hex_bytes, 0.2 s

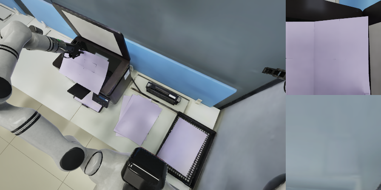R 428 399 212, 22 78 58, 93 1 -37, 62. L -322 622 470, 23 84 49, 42 -54 73, 9. Camera 1003, 0 94 34, 100 0 0

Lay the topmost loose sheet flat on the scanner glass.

80080080080080080000080385C98E77B7BD7FBFFF
